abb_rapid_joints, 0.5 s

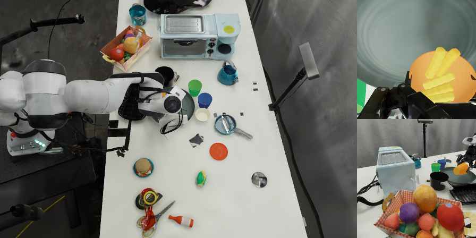R joints -48 48 38 -102 6 138 -103, 641 -66 76, 8 51 -85, -98 19 2, 75. Camera 447 -711 1207, 17 42 -89, 93 -36 1
MoveAbsJ [-48.5,48.0,37.6,-102.2,5.9,138.3,-103.0], vmax, fine, tool0;
g_MoveTo 75.4;

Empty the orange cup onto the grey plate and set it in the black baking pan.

MoveAbsJ [-54.6,63.5,43.9,-86.0,12.1,125.5,-113.3], vmax, fine, tool0;
g_MoveTo 35.5;
